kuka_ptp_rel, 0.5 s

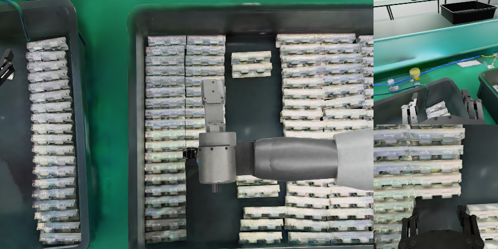R joints 64 26 -98 -107 143 2 -78, 316 -30 82, 17 1 -98, 0 -100 -1, 64. L joints 14 28 -29 -125 -30 46 -25, 464 339 325, 92 -25 -29, -26 -97 1, 72. Camera 177 20 1046, 20 -1 -98, -4 -100 0

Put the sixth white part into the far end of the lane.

R: PTP_REL {A1 -1.37, A2 -0.98, A3 -1.82, A4 2.92, A5 -2.01, A6 0.67, A7 2.52}
R: GRIP(63.5)
